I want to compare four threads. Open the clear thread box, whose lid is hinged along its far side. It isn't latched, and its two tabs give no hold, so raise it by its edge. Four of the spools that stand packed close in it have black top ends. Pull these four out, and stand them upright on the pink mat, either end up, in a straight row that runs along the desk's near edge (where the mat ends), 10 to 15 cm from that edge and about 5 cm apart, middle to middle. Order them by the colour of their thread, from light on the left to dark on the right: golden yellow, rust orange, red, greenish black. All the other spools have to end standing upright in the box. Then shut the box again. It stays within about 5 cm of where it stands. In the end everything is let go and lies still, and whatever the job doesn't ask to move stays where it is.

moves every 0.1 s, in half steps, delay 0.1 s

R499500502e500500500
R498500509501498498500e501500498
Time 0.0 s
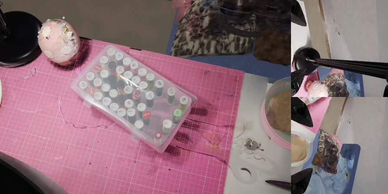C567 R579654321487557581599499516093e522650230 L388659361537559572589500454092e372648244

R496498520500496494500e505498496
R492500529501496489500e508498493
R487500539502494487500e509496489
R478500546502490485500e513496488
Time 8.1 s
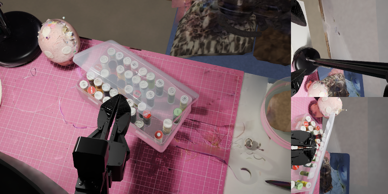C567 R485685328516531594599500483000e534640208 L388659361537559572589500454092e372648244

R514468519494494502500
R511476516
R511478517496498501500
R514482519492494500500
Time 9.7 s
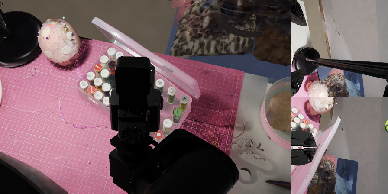C567 R495673341502551586600500498000e549636220 L388659361537559572589500454092e372648244

R524484530496496499500
R522486531496494499500
R523490529493496498500
R526492530493496498500
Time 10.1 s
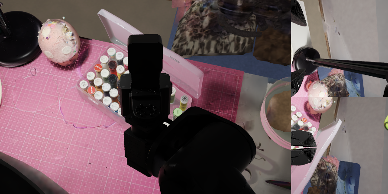C567 R497671345498556583600500502000e552635226 L388659361537559572589500454092e372648244

R526494530494496500500
R526496530494496500500
R526496530493496498500
R519496521
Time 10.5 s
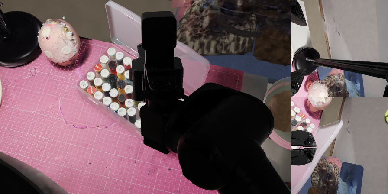C567 R501671350495561579600501506000e554634232 L388659361537559572589500454092e372648244

R520498523498498499500
R517504522494496500500
R525502528491496498500
R516498520
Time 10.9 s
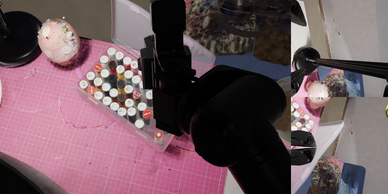C567 R504672353493564576600500509000e556633237 L388659361537559572589500454092e372648244

R516498520498500499500
R513504517496498499500
R506504507
R494502493
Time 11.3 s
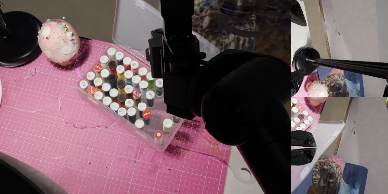C567 R506672357492567574599500511000e557632241 L388659361537559572589500454092e372648244

R486504481494496500523
R482506474487494500523
R484500480485496498520
R485500484487496498508
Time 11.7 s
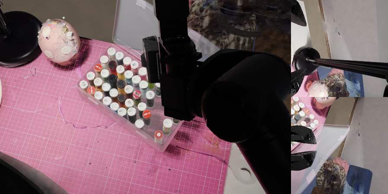C567 R504673352491572569599500513018e556632243 L388659361537559572589500454092e372648244

R485506492487496498500
R483518493484496496500
R480520496484496496500
R480520496482496497500
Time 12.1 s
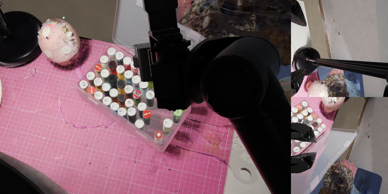C567 R501676349491579561599499516023e554633250 L388659361537559572589500454092e372648244

R480522496482496497500
R482520495482496497500
R481522491482496497500
R480520496482496497500
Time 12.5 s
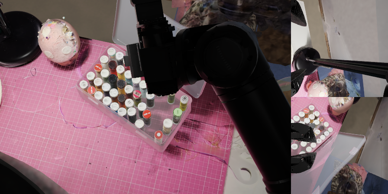C567 R497680347491586550598499519023e551633259 L388659361537559572589500454092e372648244

R479522494482496495500e502478548
R481522493482496495500e506472548
R487522491484494494500
R486520494484496494500
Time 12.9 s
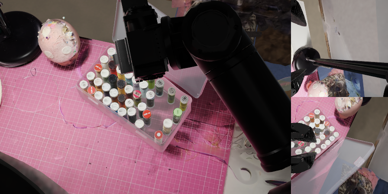C567 R493684345492592538598499522023e550630267 L388659361537559572589500454092e372648244

R487512498489498497500
R487512498491496498500e507474529
R490514495489496497500e510468533
R494516493488496495500
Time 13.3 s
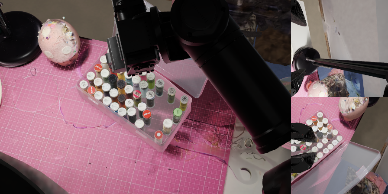C567 R490687344493595530597500524023e549627273 L388659361537559572589500454092e372648244

R493514496489498497500
R488512495489498497500e497478530
R491512497491498497500e501472531
R496508499493498496500
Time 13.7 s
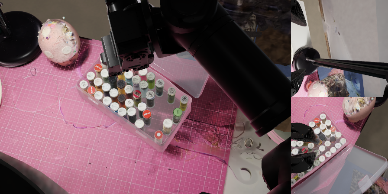C567 R487690343494597522597500526023e548624279 L388659361537559572589500454092e372648244

R498508499493498498500
R493508498494498500500
R493508498494498500500e502478520
R493508498495498497500e503472524
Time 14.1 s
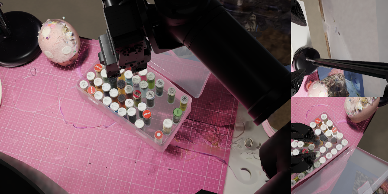C567 R486692342495598517596500527023e547621283 L388659361537559572589500454092e372648244

R500506500494498495500
R497508497493498498500
R493508498494498500500
R493508496496500499500
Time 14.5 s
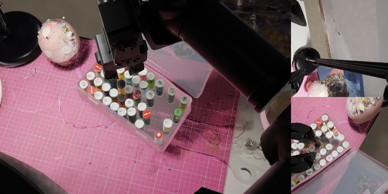C567 R486693342496599513596500529023e546617286 L388659361537559572589500454092e372648244

R493506498495500497500e497478520
R493508496493498498500e497472524
R498506501495498497500
R496506499495498497500
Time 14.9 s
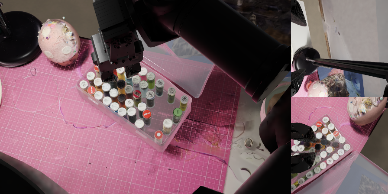C567 R484694341497600509596500529023e545615290 L388659361537559572589500454092e372648244

R496504499
hold
hold
hold
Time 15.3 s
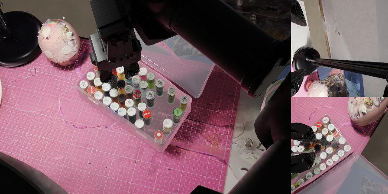C567 R484695341498600507595500530023e544614291 L388659361537559572589500454092e372648244

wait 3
R500512500500506500500
R501524498500510500500
R502532493498510501500
R501522496498506501500
R501514498
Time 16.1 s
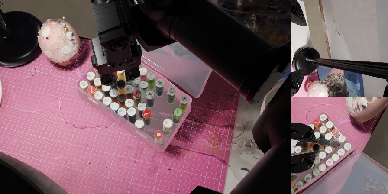C567 R484699341499600507597499525023e544616290 L388659361537559572589500454092e372648244

R498508499e503490503
R498508499e506490505
R504506501
R502506501
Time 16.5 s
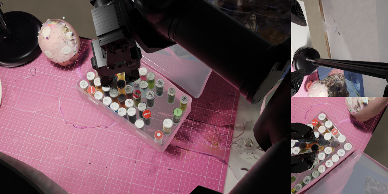C567 R483701340498600507597500524023e544615290 L388659361537559572589500454092e372648244

R502506499
R502508499
R499506498
R499504496
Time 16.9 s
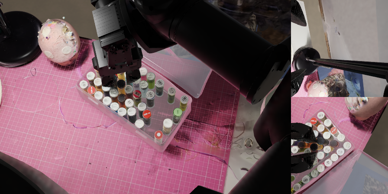C567 R484702341499600507597500524023e544615290 L388659361537559572589500454092e372648244

R499502496500500500494
R499502498500500500494
R499502498500500500488
R499502498500500500490
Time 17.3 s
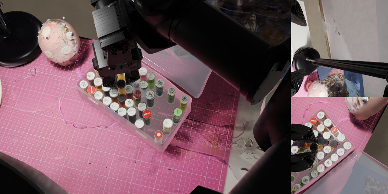C567 R484702341499600507597500524018e544615290 L388659361537559572589500454092e372648244

R499502498500500500491
R499502498500500500494
R499500498498500501494
R499494498498500501504
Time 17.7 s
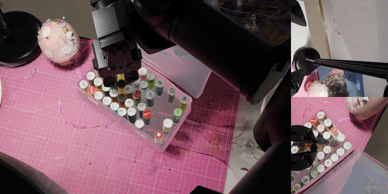C567 R484702341499600507597499524016e544615290 L388659361537559572589500454092e372648244

R500490500
R501478502
R501468504
R502466506
